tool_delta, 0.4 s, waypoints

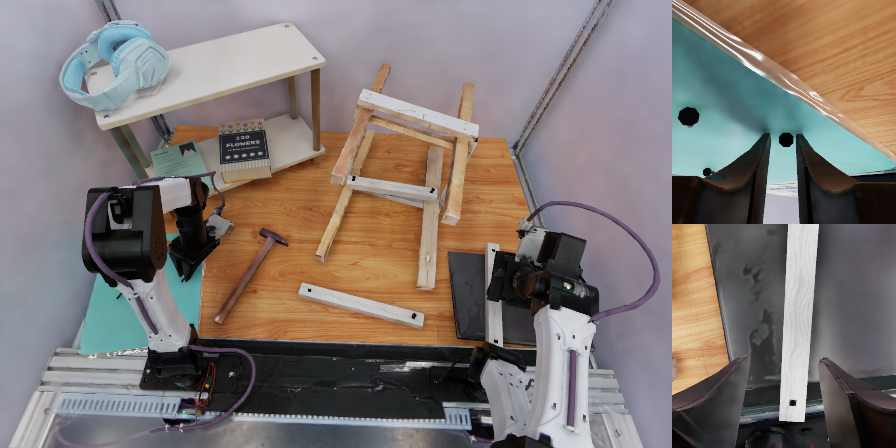R 380 719 324, 12 82 55, 98 0 -20, 55. L -346 831 417, -12 97 -19, 84 0 -54, 15. Camera 846, 2 82 57, 100 -3 0

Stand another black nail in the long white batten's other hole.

R500500500500500500499 L493504475500502501485
